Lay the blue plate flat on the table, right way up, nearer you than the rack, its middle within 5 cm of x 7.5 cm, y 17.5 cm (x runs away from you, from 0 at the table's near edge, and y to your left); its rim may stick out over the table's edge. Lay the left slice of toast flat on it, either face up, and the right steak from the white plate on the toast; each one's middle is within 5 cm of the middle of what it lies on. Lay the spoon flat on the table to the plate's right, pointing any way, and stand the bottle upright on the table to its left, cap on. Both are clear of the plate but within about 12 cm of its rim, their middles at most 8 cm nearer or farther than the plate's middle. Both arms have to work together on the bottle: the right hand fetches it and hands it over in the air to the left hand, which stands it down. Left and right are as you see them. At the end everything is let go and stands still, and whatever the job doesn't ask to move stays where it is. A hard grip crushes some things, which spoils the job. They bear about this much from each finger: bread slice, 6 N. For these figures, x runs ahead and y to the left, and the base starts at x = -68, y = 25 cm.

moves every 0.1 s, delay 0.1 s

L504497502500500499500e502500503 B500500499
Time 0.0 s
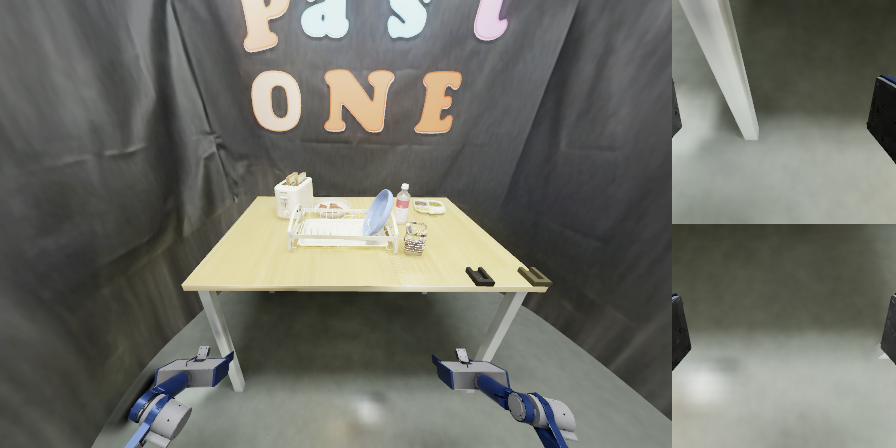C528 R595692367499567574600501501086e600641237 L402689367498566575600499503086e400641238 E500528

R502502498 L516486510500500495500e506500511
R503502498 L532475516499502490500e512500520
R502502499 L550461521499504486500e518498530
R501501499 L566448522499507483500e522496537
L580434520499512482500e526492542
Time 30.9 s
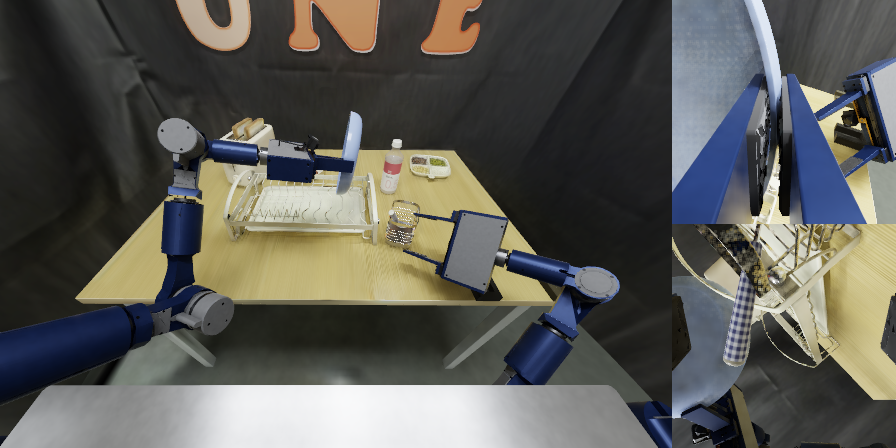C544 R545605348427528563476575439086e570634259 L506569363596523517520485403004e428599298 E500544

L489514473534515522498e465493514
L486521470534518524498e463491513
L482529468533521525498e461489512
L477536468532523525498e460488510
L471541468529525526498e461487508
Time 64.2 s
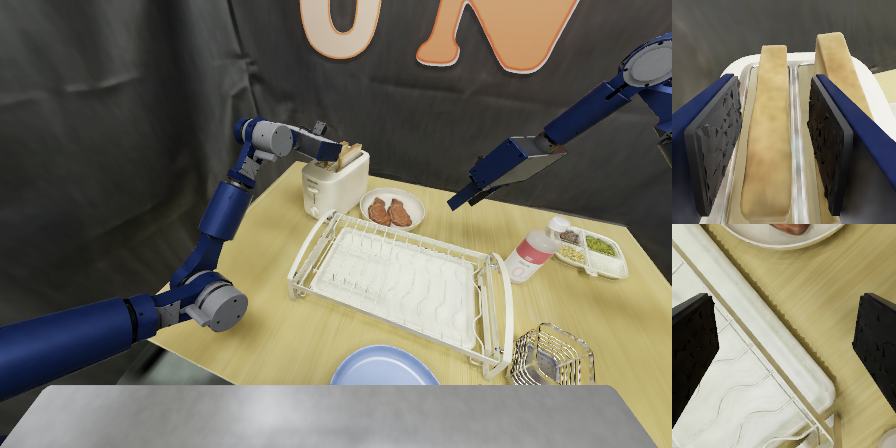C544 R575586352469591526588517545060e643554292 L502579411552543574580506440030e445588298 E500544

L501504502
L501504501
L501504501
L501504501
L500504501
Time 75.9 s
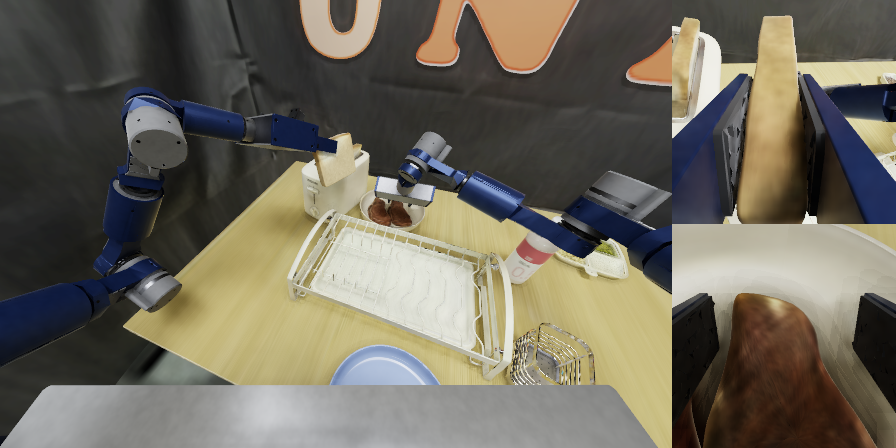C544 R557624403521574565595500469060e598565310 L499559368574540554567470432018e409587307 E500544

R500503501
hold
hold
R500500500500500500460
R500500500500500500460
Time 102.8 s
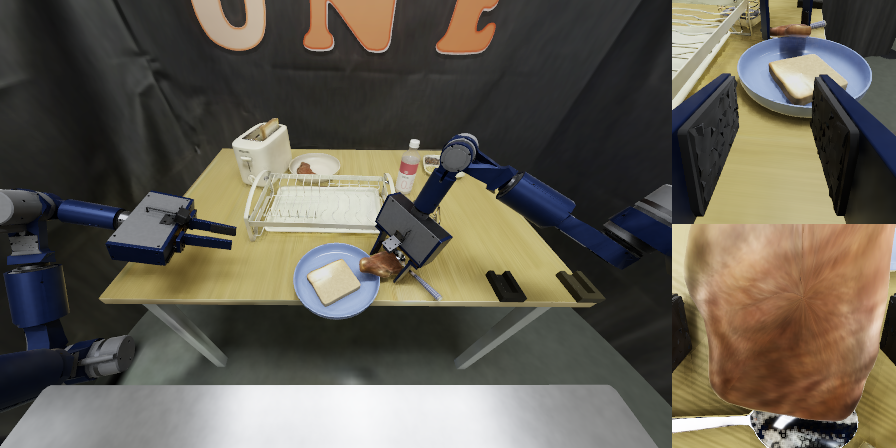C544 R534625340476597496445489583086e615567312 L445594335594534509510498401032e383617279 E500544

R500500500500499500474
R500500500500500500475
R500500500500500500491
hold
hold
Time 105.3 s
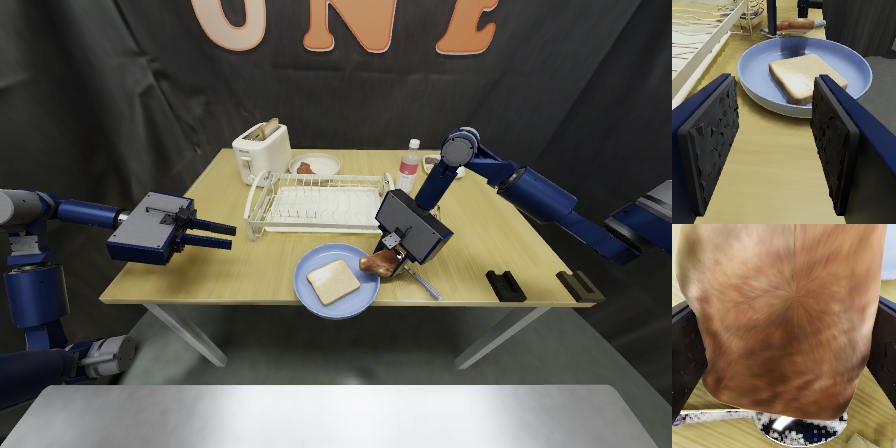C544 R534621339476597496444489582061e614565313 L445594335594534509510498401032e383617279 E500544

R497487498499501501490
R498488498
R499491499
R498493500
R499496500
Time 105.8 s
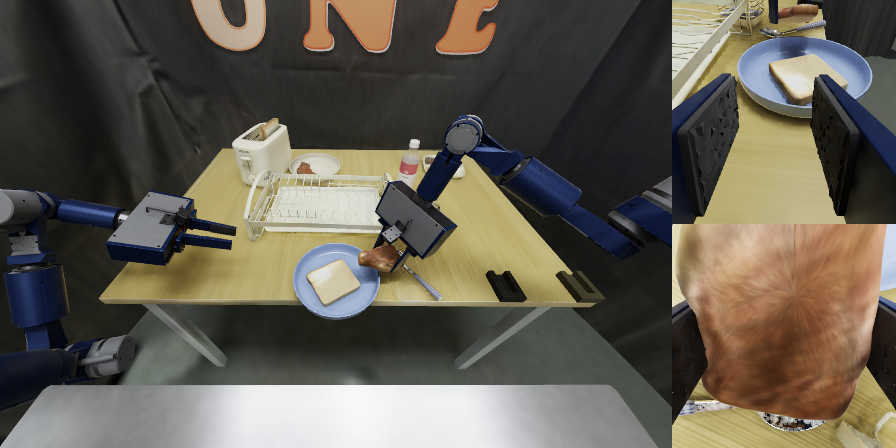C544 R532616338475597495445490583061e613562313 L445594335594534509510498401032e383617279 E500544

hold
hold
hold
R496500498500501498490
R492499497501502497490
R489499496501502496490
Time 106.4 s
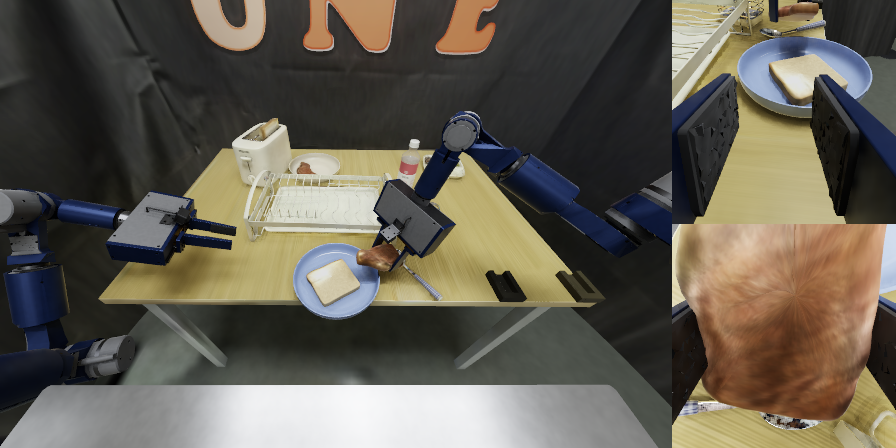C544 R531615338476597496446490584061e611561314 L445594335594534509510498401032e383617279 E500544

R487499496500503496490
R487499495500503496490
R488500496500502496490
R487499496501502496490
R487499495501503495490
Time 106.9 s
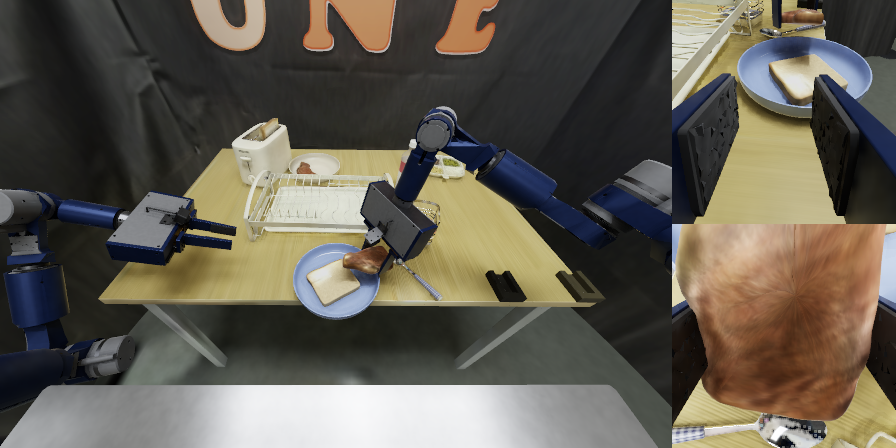C544 R524615335483599498450494586061e601559315 L445594335594534509510498401032e383617279 E500544

R487499495500503495490
R487499496500503496490
R489499496500502497490
R489500496500502496490
R488500496501502496490
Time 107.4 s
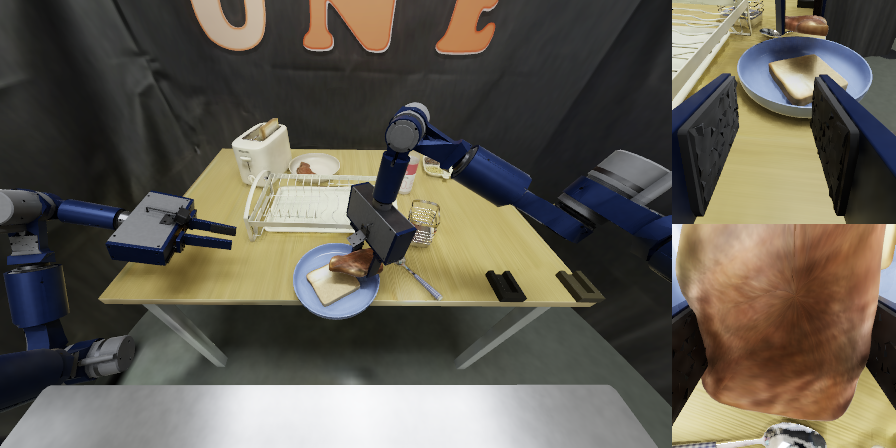C544 R518614333491600499454497589061e590556315 L445594335594534509510498401032e383617279 E500544

R488500495501502496490
R489501496500502496490
R490501497500502497490
R492502497
R493504497500501499490
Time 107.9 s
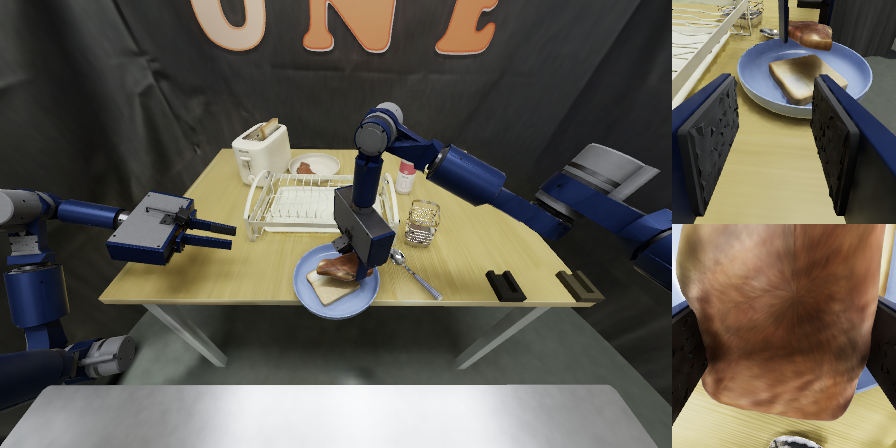C544 R512615331498600500458499591061e580554314 L445594335594534509510498401032e383617279 E500544

R494504498
R494503499500501499490
R495503499
R495503498500500499490
R496503499
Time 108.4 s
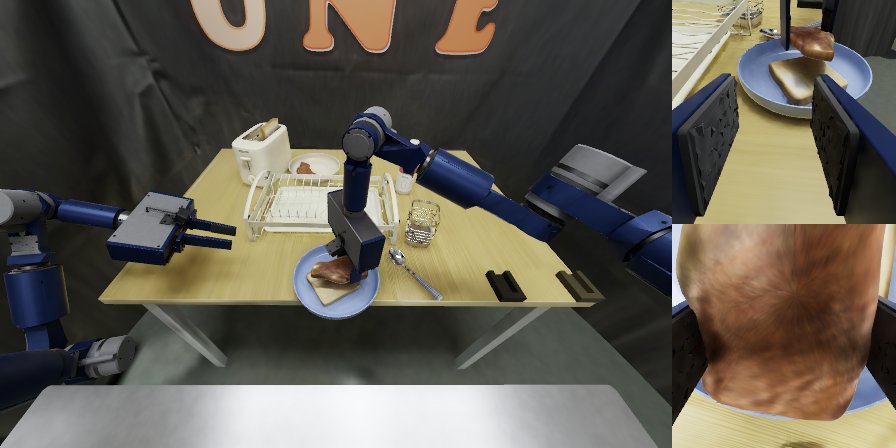C544 R509617330500600500459500591061e577554314 L445594335594534509510498401032e383617279 E500544

R498503499
R499504500
R498504500
R498503500
R499503500
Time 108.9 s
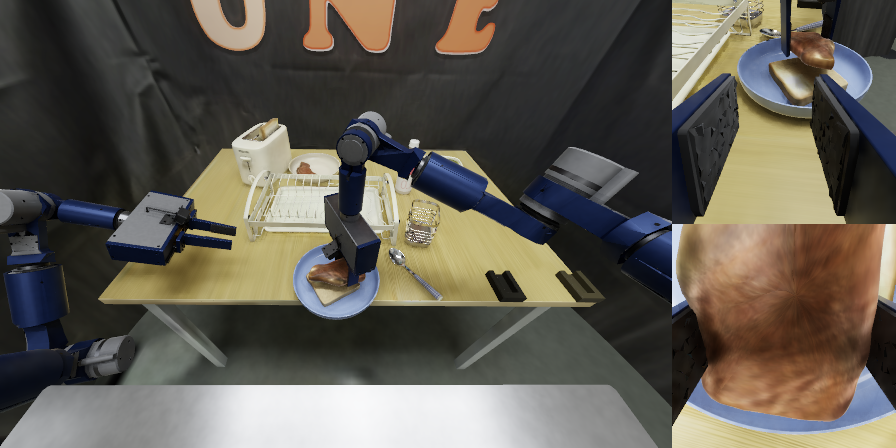C544 R508618330500600500459500591061e575555313 L445594335594534509510498401032e383617279 E500544

R499504500
R498503500
R498503499
R499503499
R500503500
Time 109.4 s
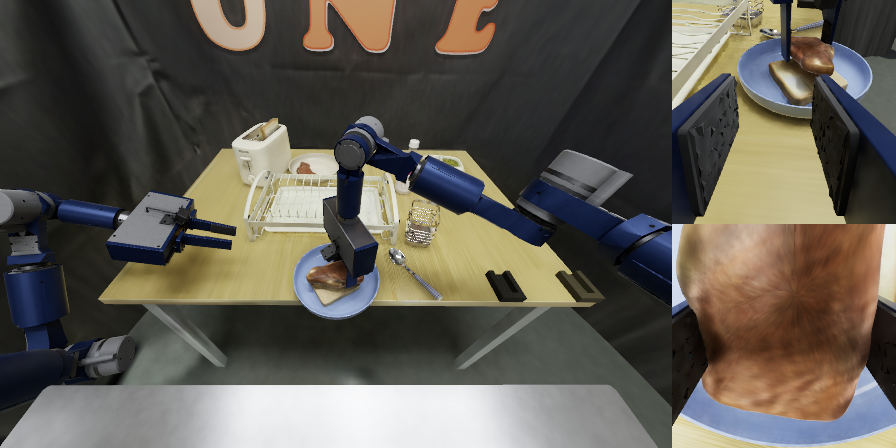C544 R507620330500600500459500591061e575556313 L445594335594534509510499401032e383617279 E500544

R500504501
R500504500
R500502500
hold
hold
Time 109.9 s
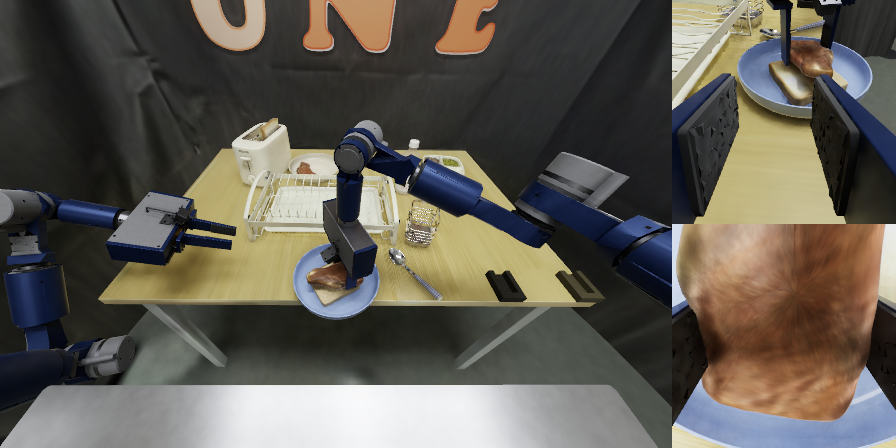C544 R507621330500600500459500591061e575556313 L445594335594534509510499401032e383617279 E500544

hold
hold
R500500500500500499522
R500500500500500499522
R500500500500500500512
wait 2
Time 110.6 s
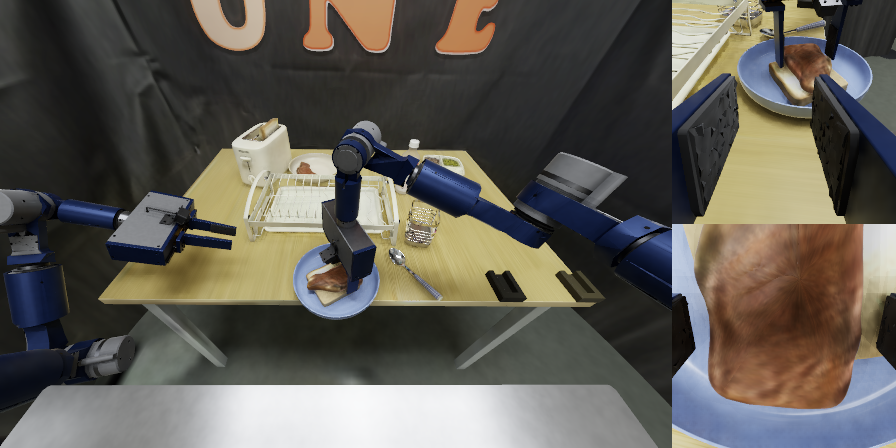C544 R507622330501600500459501591082e574556313 L445594335594534509510499401032e383617279 E500544

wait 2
R500499500
R500493500
R500488500
R500487500
R500486500
R500486500
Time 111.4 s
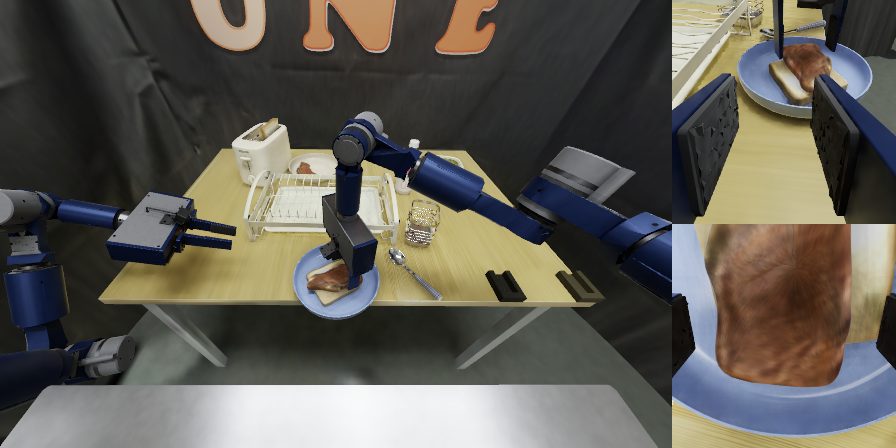C544 R507617330501600500459501591082e574554313 L445594335594534509510499401032e383617279 E500544

R500486500
R500486500
R499486500
R499486500
R500489500
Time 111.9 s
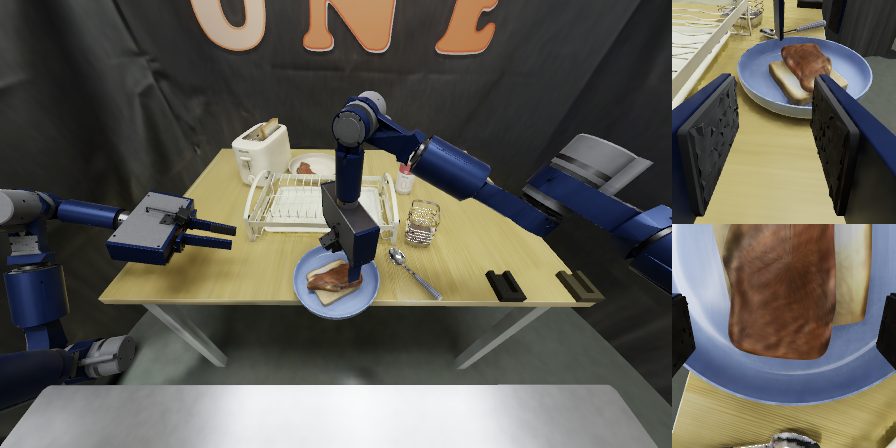C544 R507610330501600500459500591082e573550312 L445594335594534509510499401032e383617279 E500544

R500491500
R500490500
R500494500
hold
hold
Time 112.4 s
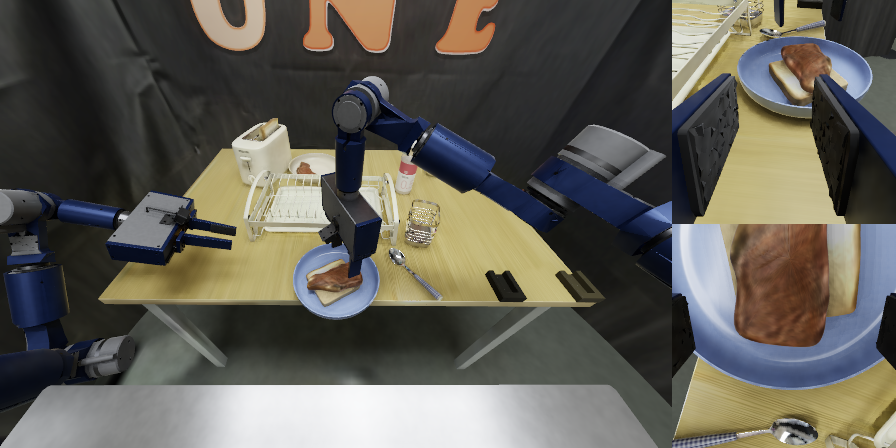C544 R507606330501600500459500591082e573547312 L445594335594534509510499401032e383617279 E500544

hold
R501499504501503501500e504500501
R504495515502509505500e516500504
R510489529504516510500e531500507
R517483540506522515500e545501508
R523476548507527518500e555501505
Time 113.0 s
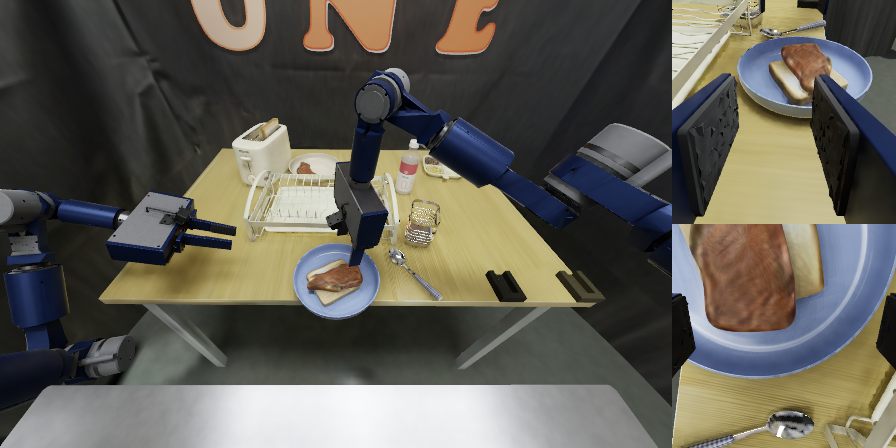C544 R510601341487599507482490598082e585547313 L445594335594534509510499401032e383617279 E500544

R531469553507530520500e560500501
R539464553507531522500e564501496
R545460549507531522500e565501490
R548458543507529521500e560500485
R547459535506526520500e554500482
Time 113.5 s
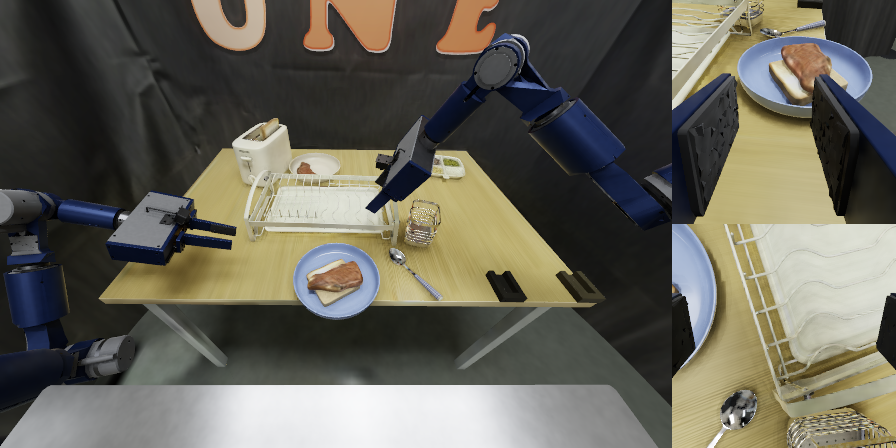C544 R530581368461585535544484588082e615547312 L445594335594534509510499401032e383617279 E500544

R542464526506521517500e545500481
R533473517505515512500e533500484
R520484509502509507500e519500490
R508494503501503503500e507500496
hold
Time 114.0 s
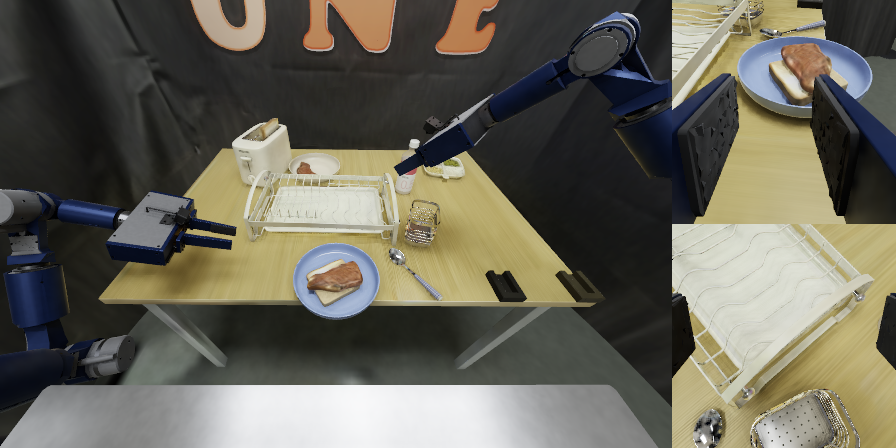C544 R544569376455574550566490574082e632547305 L445594335594534509510499401032e383617279 E500544

hold
hold
hold
R502502505500502501500e500501500
R508508519502508502500e503505499
R516516535504515504500e506511498
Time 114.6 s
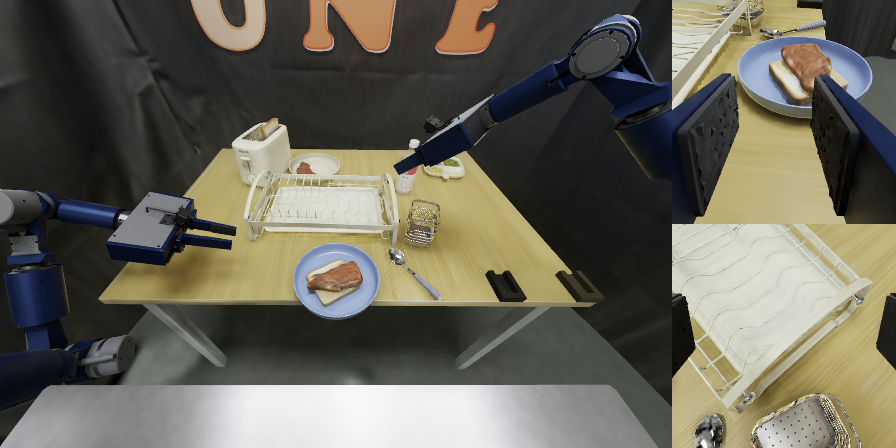C544 R544569378455572553569490572082e633548305 L445594335594534509510499401032e383617279 E500544

R524523546506519507500e509516496
R531526551509521508500e511519494
R535528551511521508500e511520493
R534528545512518508500e511520492
R530527537513514508500e512520491
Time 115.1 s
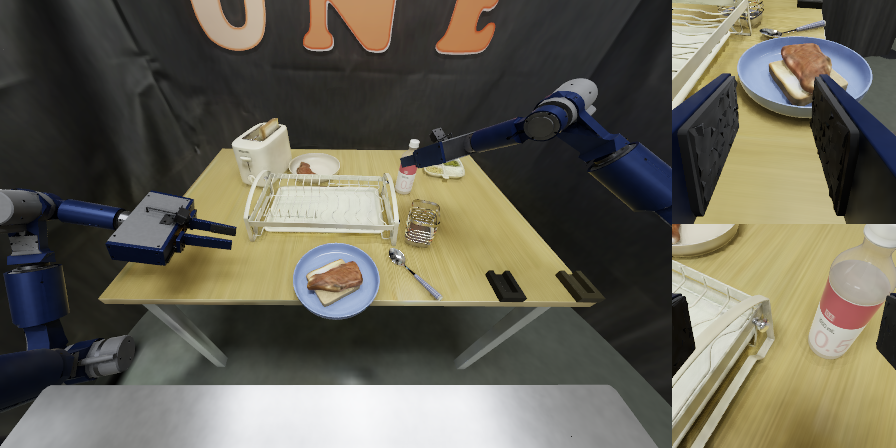C544 R559581404470556577591494540082e638557302 L445594335594534509510499401032e383617279 E500544

R524526527512509507500e512519490
R517524517511504506500e511516490
R510521509509501505500e509513491
R505517503506500503500e506510493
R502511500503499502500e503506496
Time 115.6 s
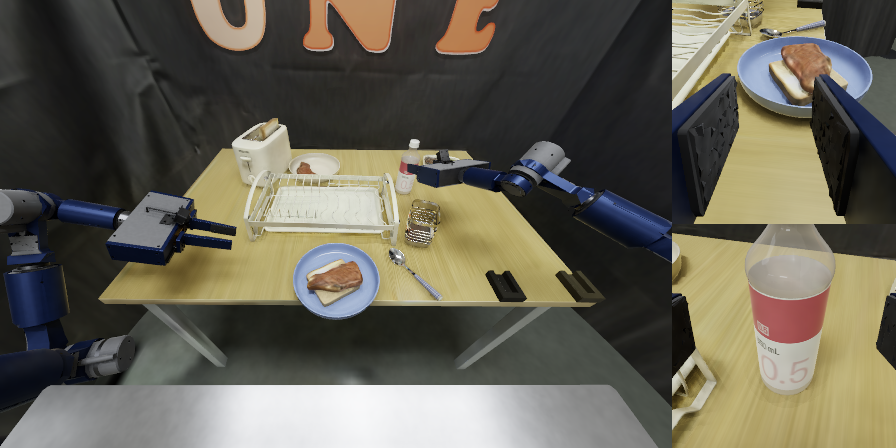C544 R569594416474535590596500528082e643565298 L445594335594534509510499401032e383617279 E500544

R500504500e502502498
hold
hold
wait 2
R499502504
R498504508
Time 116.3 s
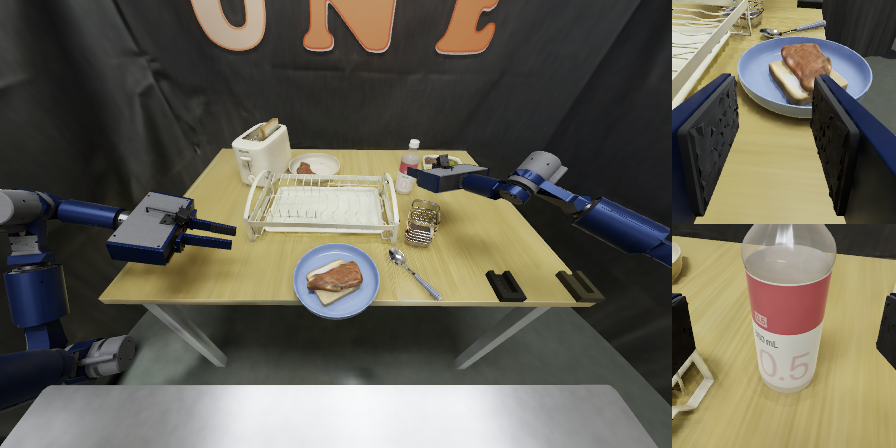C544 R569596416473534590596501529082e643567297 L445594335594534509510499401032e383617279 E500544

R497505511
R497505512
R497505512500501499500
R496504512
R497502508
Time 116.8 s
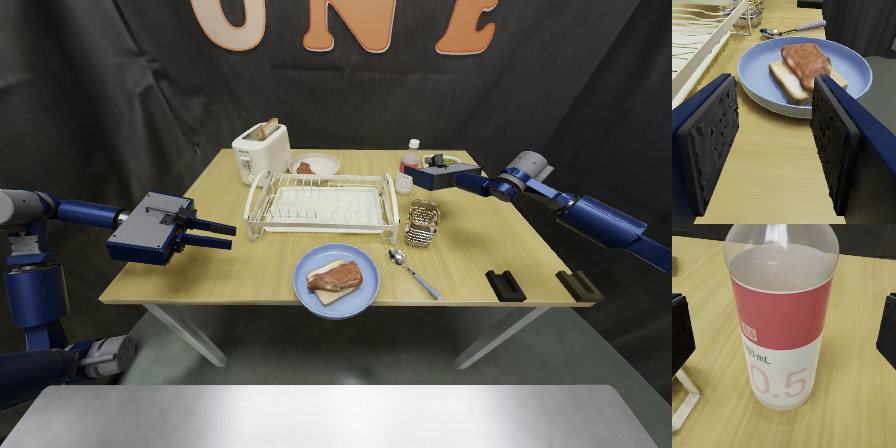C544 R568599423474535590596499528082e639568300 L445594335594534509510499401032e383617279 E500544

R498503508
R497504510
R496504510
R497503509
R498502507
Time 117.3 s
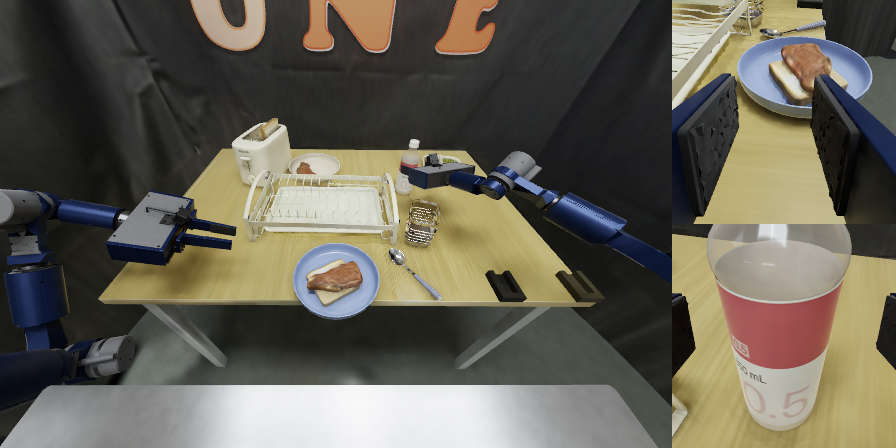C544 R567601427474535590596499528082e635569303 L445594335594534509510499401032e383617279 E500544

R498502507
R498502504
R498501504
R498502505
R498502505
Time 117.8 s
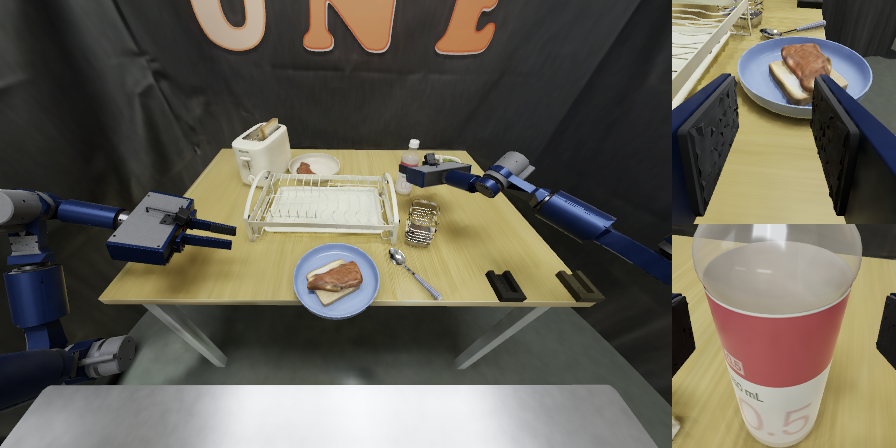C544 R566602430474535590596500528082e632569304 L445594335594534509510499401032e383617279 E500544

R498502505
R499501504
R498501503
R498501504
R499501504
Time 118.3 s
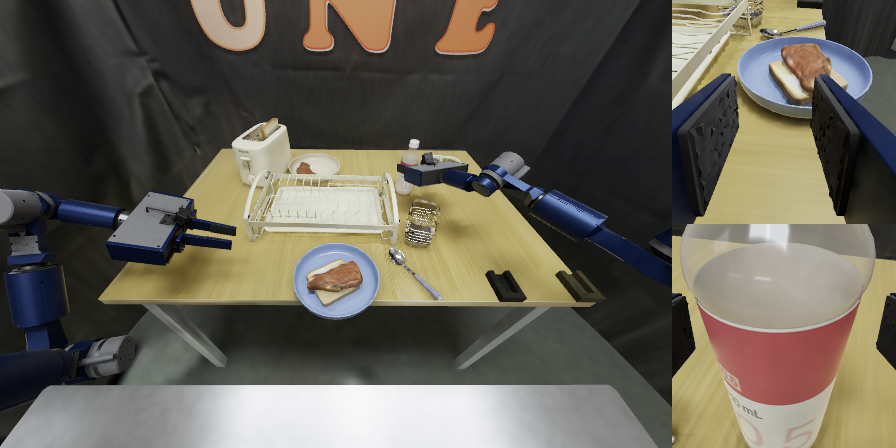C544 R565603432474535590596500528082e630570306 L445594335594534509510499401032e383617279 E500544

R499501503
R499501503
R499501503
R499501503
R499501503
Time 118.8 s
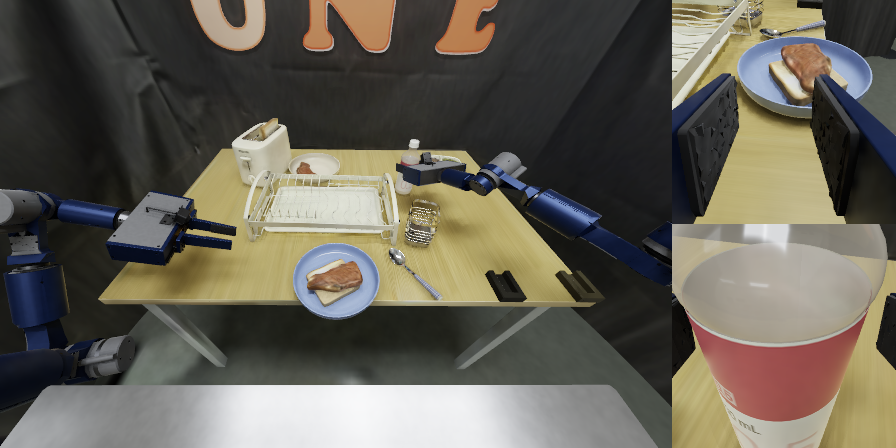C544 R565603434474534590596500528082e628570306 L445594335594534509510499401032e383617279 E500544

R499501503
R499501503
R498501503
hold
hold
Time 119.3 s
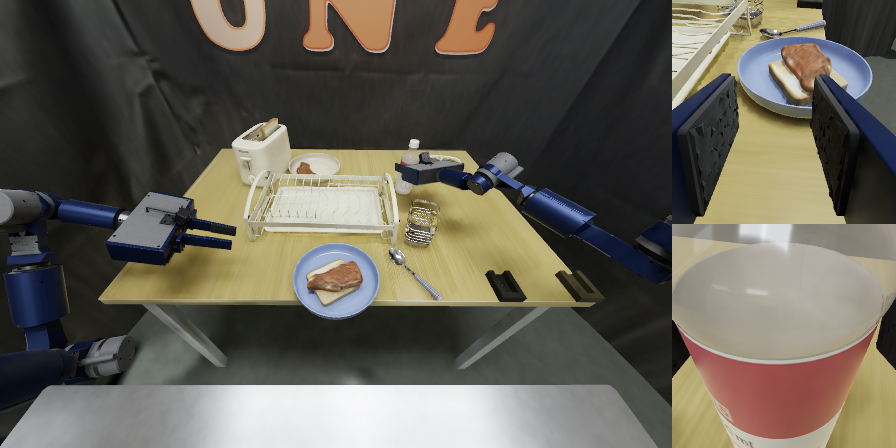C544 R564604436474534590596500528082e627570307 L445594335594534509510499401032e383617279 E500544

R500500500500500500495
R500500500500500500495
R500500500500500500489
R500500500500500500489
R501500500500500500489
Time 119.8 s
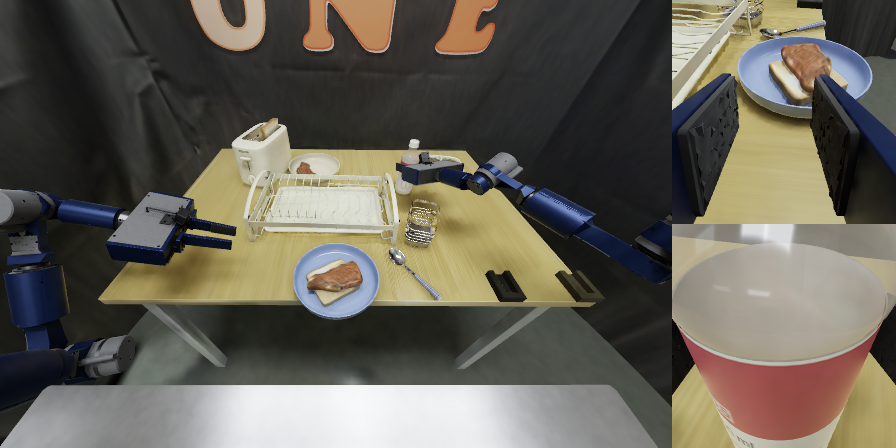C544 R564604436474534590596500528072e627570307 L445594335594534509510499401032e383617279 E500544

R500500500500500500489
R500500500500500500489
R500500500500500500490
R500500500500500500493
R500499500500500500494
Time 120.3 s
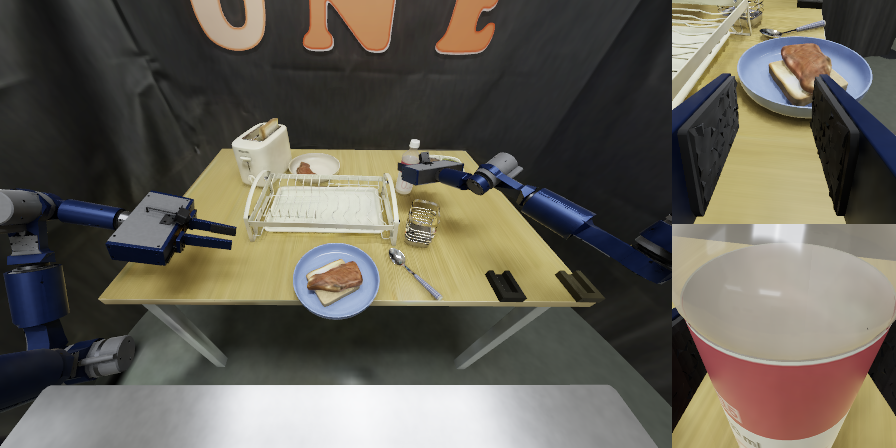C544 R564604436474534590596500528059e627569307 L445594335594534509510499401032e383617279 E500544

R500500500500500500495
R500500500500500500495
R500500500500500500505
R500496500500500500490
R500492500
R500489500
R500487500
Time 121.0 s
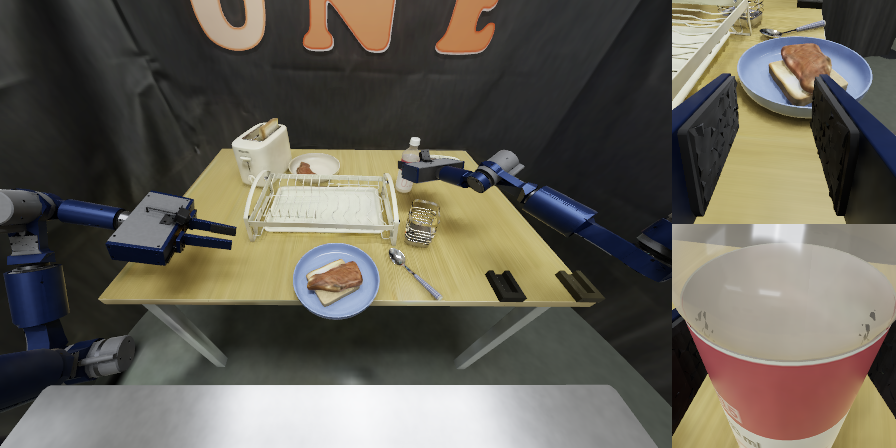C544 R564602436474534590596500528058e627568307 L445594335594534509510499401032e383617279 E500544

R500486499
R500486499
R501491500
R501491500
R500488499
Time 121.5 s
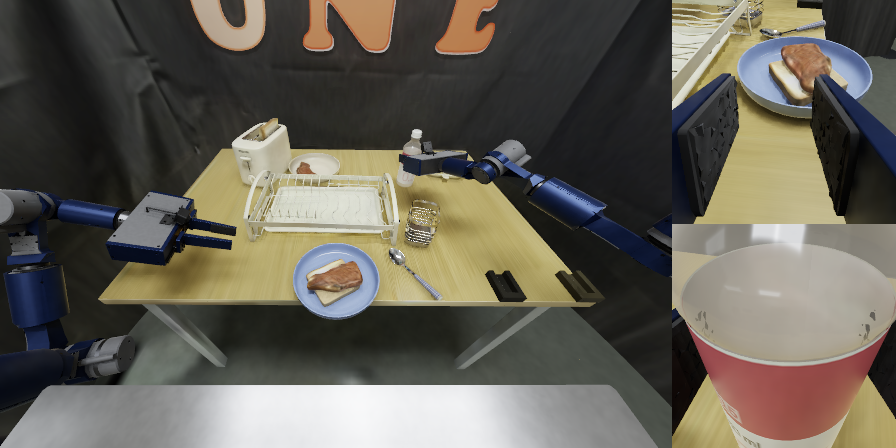C544 R564595435474535590596500528058e628565307 L445594335594534509510499401032e383617279 E500544

R500486498
R500486498
R500486499
R500486499
R500491499
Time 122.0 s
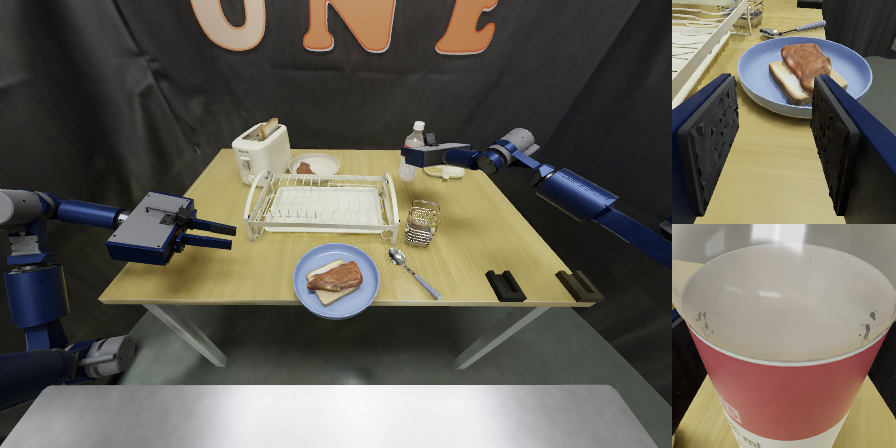C544 R564588434474535590596500528058e628561307 L445594335594534509510499401032e383617279 E500544

R500491499
R500487499
R500486499
R500486498
R500486498
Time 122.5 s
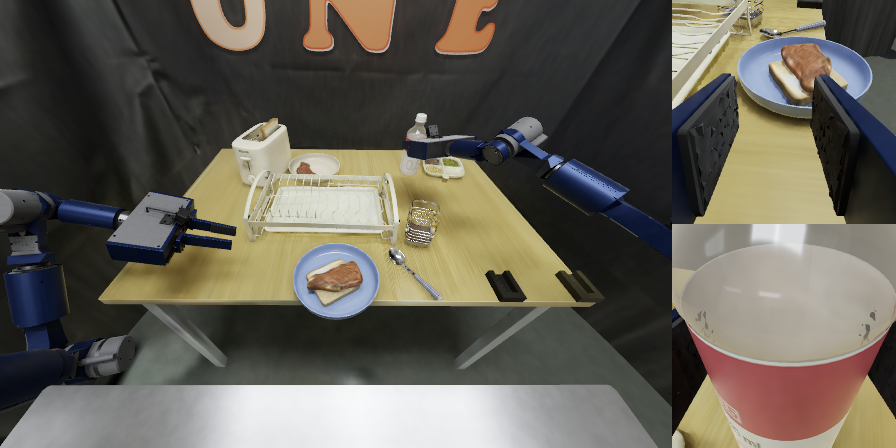C544 R563582434474535590596500528058e629558307 L445594335594534509510499401032e383617279 E500544

R500486499
R500489499
R500489499
R501487499
R500486498
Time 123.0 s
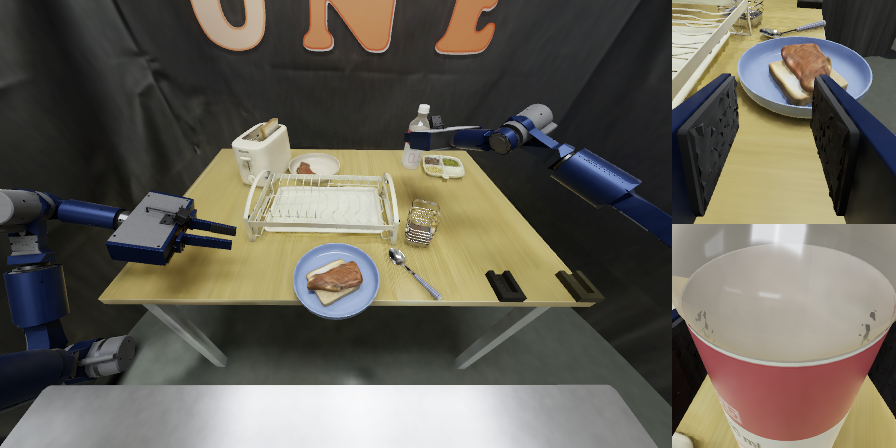C544 R564576433474535590596500528058e629555307 L445594335594534509510499401032e383617279 E500544

R500486498
R500486499
R500490499
R500490499
R500487499
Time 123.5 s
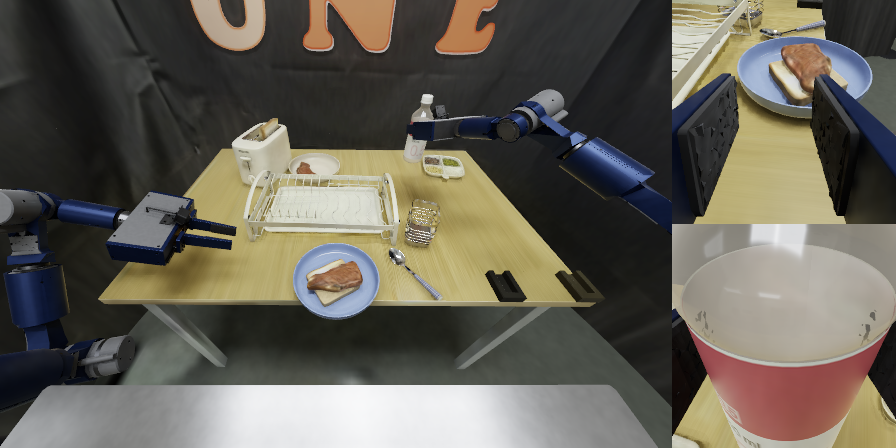C544 R564569432474535590596500528058e629552307 L445594335594534509510499401032e383617279 E500544

R500491499
R500498499
hold
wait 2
R487498498501498500490e497499501
R453491490504492501490e489494505
